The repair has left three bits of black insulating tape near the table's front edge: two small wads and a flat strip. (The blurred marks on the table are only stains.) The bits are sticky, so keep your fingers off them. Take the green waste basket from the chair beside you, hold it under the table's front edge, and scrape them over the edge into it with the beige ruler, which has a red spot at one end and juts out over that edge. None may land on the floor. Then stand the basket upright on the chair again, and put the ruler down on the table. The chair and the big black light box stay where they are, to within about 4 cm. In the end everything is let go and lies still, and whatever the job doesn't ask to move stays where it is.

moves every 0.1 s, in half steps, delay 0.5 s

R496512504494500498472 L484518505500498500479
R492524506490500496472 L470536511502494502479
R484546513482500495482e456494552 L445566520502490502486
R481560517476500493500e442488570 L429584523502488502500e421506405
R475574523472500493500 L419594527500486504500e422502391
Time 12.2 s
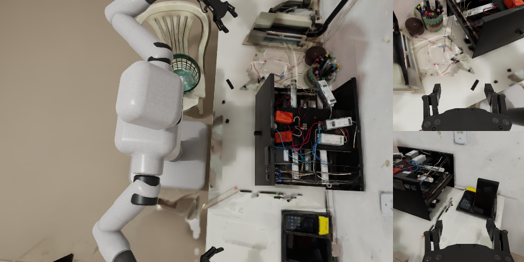C577 R530710197591527530532499405072e420742217 L540713411570560462453499412073e424714418

R475578525468500491500 L417600529500486506500
R475578527468500489500e462494599 L417598527500486504500
R475576529470500489500e462480599 L419596525500486504500
R473580529470502491500 L419596523500486504500
R477576529470502491500 L419596525500486504500e479492417
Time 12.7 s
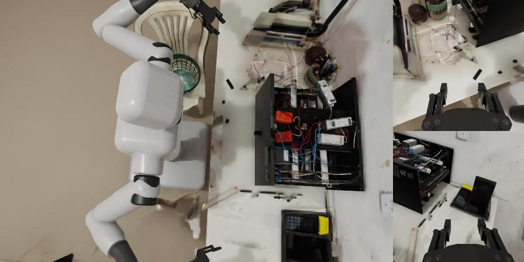C577 R526721199593526525531478407045e413742230 L526729416573562470461501408052e412717403

R479570531470504489500e489480592 L419596527498484502500e485488428
R479568531470504487500e491472588 L415598529500484504500
R475574535470504493500 L415598527500484504500
R477572531470506491500 L419596527500484502500
R475572535470506491500e448402508 L419596527500486502500e497492478
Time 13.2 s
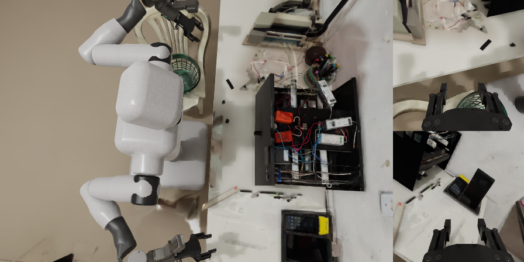C577 R520741206596523516527447419045e407741254 L506753423574564480471503404052e403718379

R471578541472504495500e458414498 L419596527500486502500e496486490
R475568541474502495500 L417596525500486504500
R479560537478504495500 L419594525500486504500
R485542523484504497500e490476496 L441572518500488502500e500502508
R487530516490502498500e492482492 L458552513500490502500e497490514
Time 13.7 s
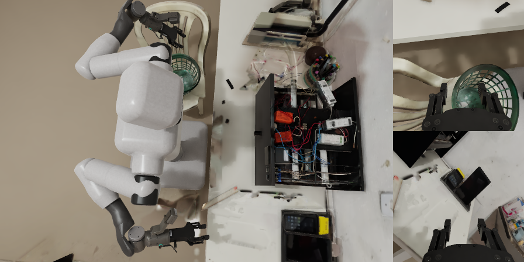C577 R515757213599516504515422440045e403732269 L486777431574566491483505402052e402719367

R494516508 L478526505
R496508504 L492508500
R498504500
hold
hold
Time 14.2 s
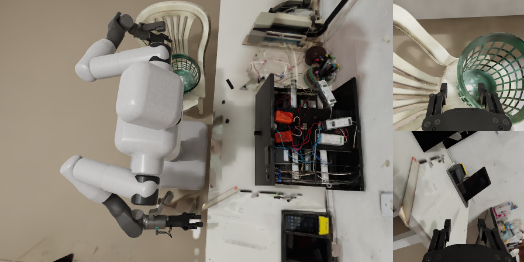C577 R511769220599511499510410457045e398721270 L469797437573568499493506400052e402719366

hold
hold
R496516510492502498500 L512514500
R493532520482504497500 L524528501502500500500
R485558535470506493500e500500496 L542550500504500498500
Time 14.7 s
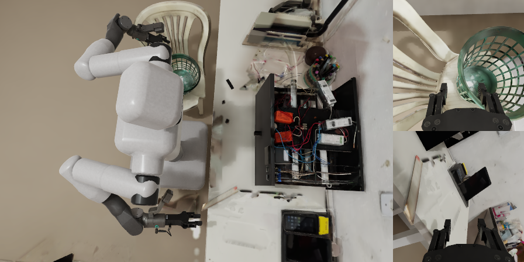C577 R510771220599512499510410457045e398721269 L468798437573569499494505400052e402719368

R480576547460506491500e502510492 L552564502504500498500e511532528
R478586555460506493500 L548560498e511524532
R482582553462506491500 L534552497
R511556532478506493500e511538480 L526548499
R538534513490504496500e507534462 L524546499
R548512504 L520542499e509510526
R546506498 L518538499e507504530
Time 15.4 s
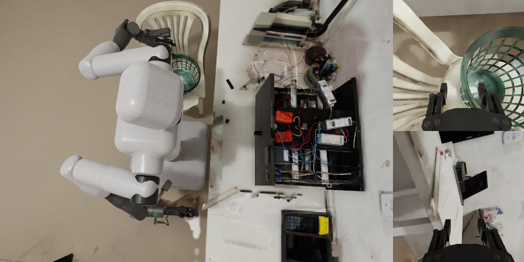C577 R506785229600504492503401488045e399724269 L477809438573568502494509401052e404724371

R528500495e501510472 L508524496
R512496498e495500472 L502510498
hold
hold
hold
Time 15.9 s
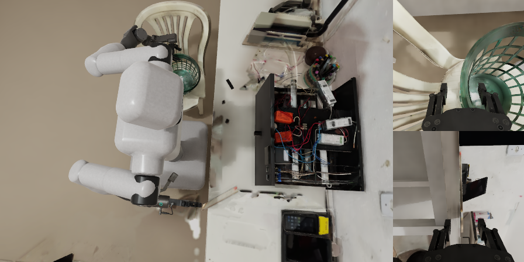C577 R513794233599500489500400499045e401731265 L483820438574568501494509401052e406729376

hold
hold
hold
R500500500500500500460 L500500500502500500460
R500500500500500500460 L500500500502500500460
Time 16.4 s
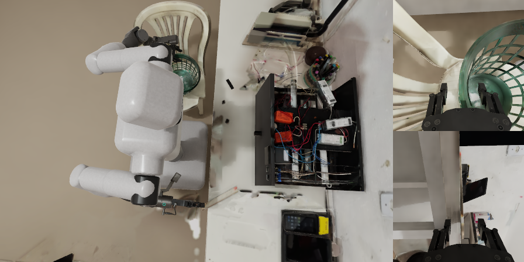C577 R514794233599500489500400499045e401732262 L483821437573568501494508401052e406729378

R500500500500500500469 L500498498500500500460
R500500500500500500488 L500498500500500500479
L498500500500500500489
L498500502500500500490
L498500500500500500490
L498500500500500500490
R500494500 L500492500
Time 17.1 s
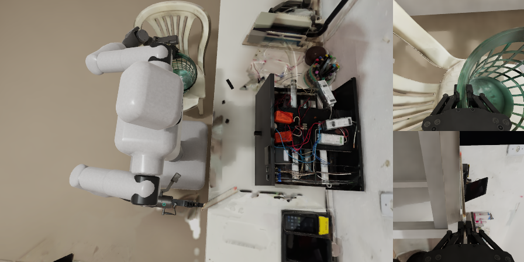C577 R514794233599500489500400499004e401732262 L483821437573568501494509401010e407729378

R500488500 L500484500
R500482500e485478463 L500472500
R500478500e482474449 L500466502e488468506
R500482506 L500470502e488468508
R500486504 L502480498
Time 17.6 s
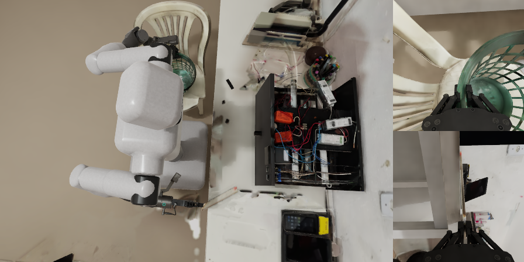C577 R514793233599500489500400499004e401731261 L483821437573568501494509401010e406728378

R500492500e495488476 L502490496
Re497492476 L504494498
R500500504
hold
hold
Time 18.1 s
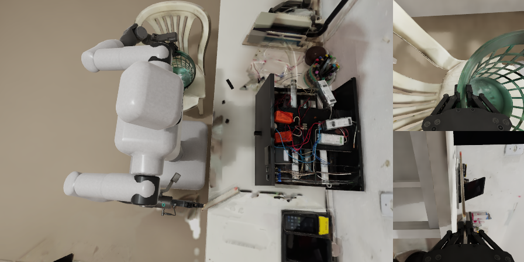C577 R515789233599500489500400499004e399728255 L482815438573568501494509401010e404724378

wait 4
R509496516508494506497 L506500492
R517494531514488511497 L509500484
R532486555525480517497e492472448 L519502465
R541484571531472521497e496474436 L526502453
R545478582533466521497 L534500439
R545480580533468523497 L538500433e491484480
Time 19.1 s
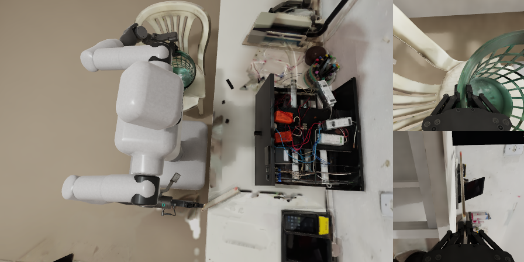C577 R515789234599502490502400497004e398726251 L483814437573568502494509401010e404723377

R545480580531468525497 L541500428e492480486
R545480582529466523497 L539502425
R545484584527466525497 L539502425
R543486583525466525497 L541500426
R541486589523466527497 L543498428e494482506
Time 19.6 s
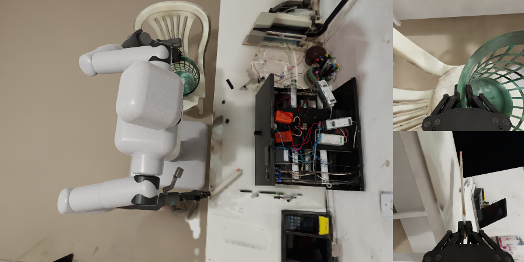C577 R524787251596521517525407474004e399724240 L490814426573568503495509401010e403722372

R541490591521466531497 L545498426e495480520
R539488593519468531497 L541500422
R537490595517468533497 L541500422
R533494597513470538497 L543498426e501500518
R533492597511472538497 L545498426e501500532
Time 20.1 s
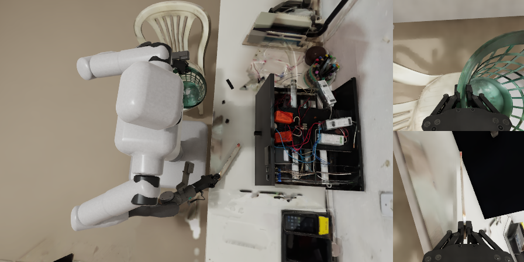C577 R534786272578537550558426465004e410735226 L500814409573568503495510401010e402720368

R532490599509474540497 L543500420
R530492599507476542497 L543498422
R530488599505478542497 L547494426e509522524
R527488597504480544497 L545496428e511524538
R521504571503486532497e615502516 L540496431
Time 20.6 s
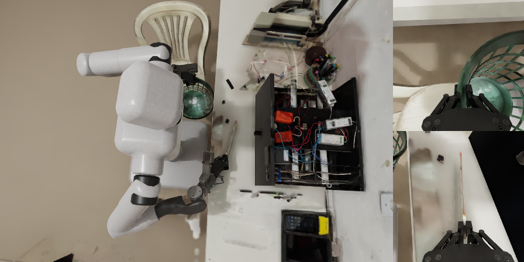C577 R542786296546551573587457476004e438754220 L510814392573568503495510401010e402719370

R514522546503490520497e572490495 L536496441
R502538514498496510497 L527496459e513522528
R500532504 L521496469e513516538
R496518502 L511496480
R496508502e506494488 L508496488
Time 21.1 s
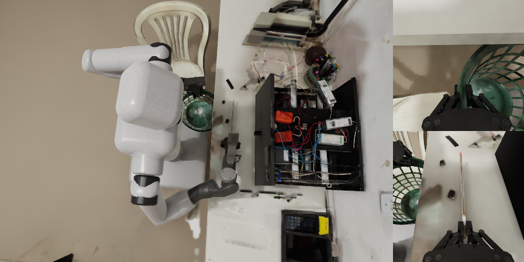C577 R548784319512557581599493490004e469765227 L519815376573569502494509401010e404723375

R496502502e506494488 L504498496
L504498496
L504498496
L504498496
L502498496
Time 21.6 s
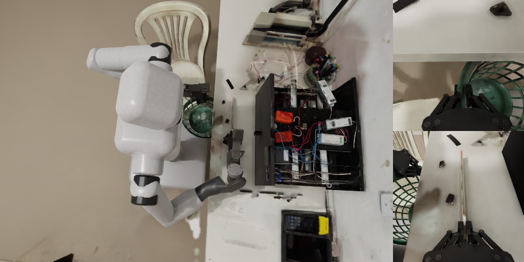C577 R549790321508558581600497492004e476765227 L522815370573568502494509401010e406727379

hold
hold
hold
hold
R498500500496500500497
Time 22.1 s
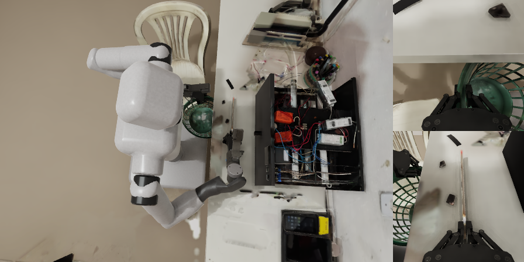C577 R549790321508558581600497492004e477764226 L523815370573568501494509401010e406727379

R494500500494500500497
R486500501494498500497
R478500501e499490476 Le505500526
R468500501496500500497e491488472 Le507500530
R460500501494500498497
R450500506
R446500504
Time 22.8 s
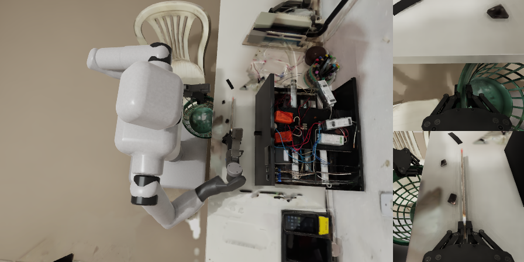C577 R547791321507561579600498492004e476763224 L523814370573568501494509401010e406727379

R444500504498500502497
R446500504
R448500504 Le505500518
R450500502 Le505500518
R460500501498500500497
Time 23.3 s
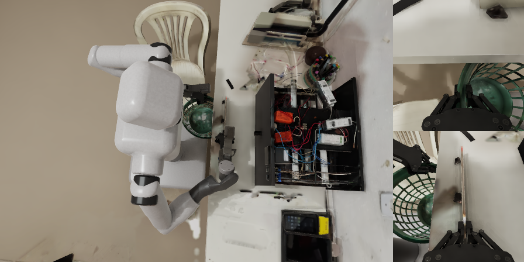C577 R537790321508563577600497493004e472762220 L523814369573568501493509401010e406727382

R470500503
R488480506
R502462508
R543468538500500494497 L503500518
R574486567500500492497 L503500536
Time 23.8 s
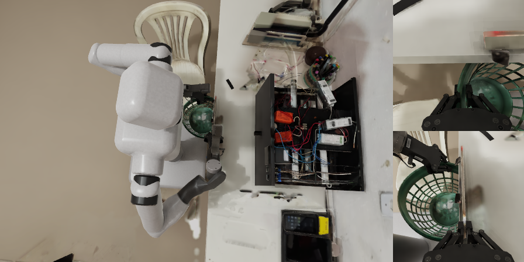C577 R525790322507564577600498493004e465761218 L523814370573568501493509401010e407727384

R587496579500500492497 L505500572
R591498581500502492497 L503504592
R589500579498502492497 L504502610
R585500575498500492497 L504502614
R564502556 L504502612
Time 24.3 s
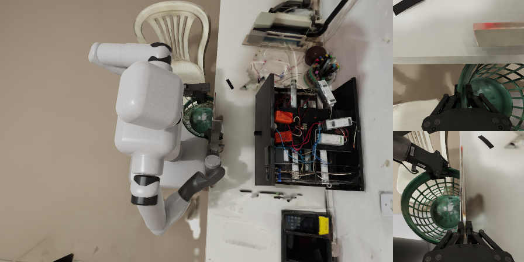C577 R530786329508564576600496493004e471763223 L524814372574568501494508401010e407726386

R545506538 L506502606
R525520519 L503500580
R512530508 L502500558e504506504
R502522502 L501500528e502508496
R498508502 L501502516
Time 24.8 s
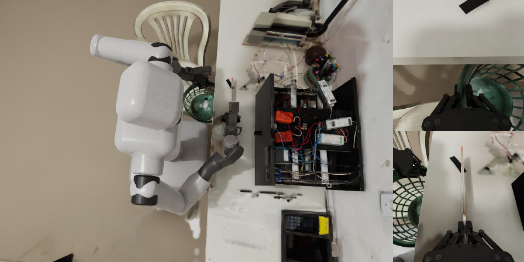C577 R550785347512564576599490493004e489765239 L525814396574568500494507400010e409724393

L498502506
L498502504
L498502504
L498502504
L498500504
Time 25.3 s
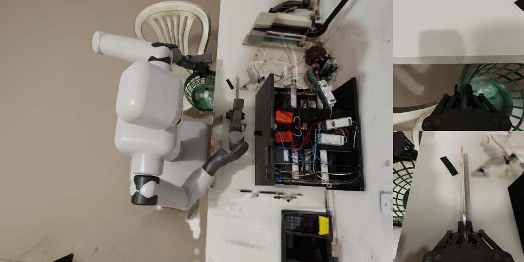C577 R553790350512564576599489493004e492764243 L526814408574568501493508401010e410725396

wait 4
R498504500496500498497
R494508500492500498497
R482506501494500500497
R474500503
R462500501496500500497
R456502500
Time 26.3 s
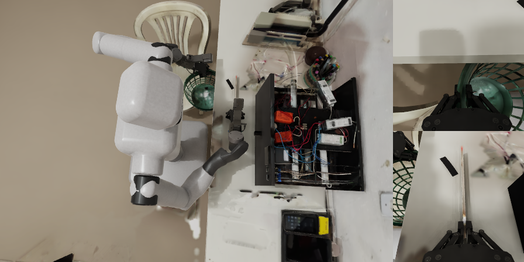C577 R553790350513565575599489492004e491765244 L526814408573568501494509401010e410725396

R444502502496498500497
R438502502e475506485
R436502502
R436502502
R440500502
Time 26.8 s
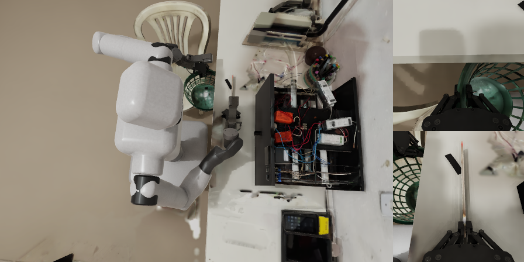C577 R546790351513568572599488492004e489765243 L526814408573568501494509401010e410725396

R442500502498500500497
R454500502
R462502501
R482502499
R494502498
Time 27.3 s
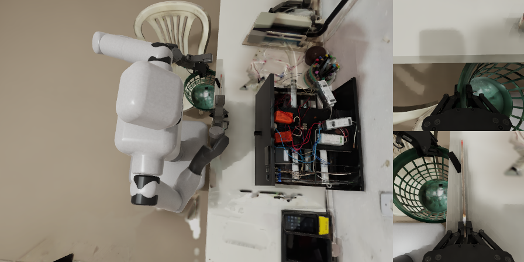C577 R531790351513569571599488493004e482767240 L526814408573568501494509401010e410725396

hold
hold
hold
hold
hold
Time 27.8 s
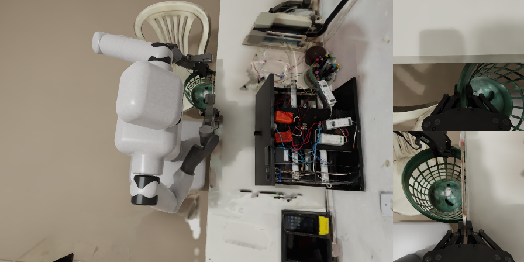C577 R524790352513569571599488493004e478768239 L526814408573568501494509401010e410725396

hold
hold
hold
hold
hold
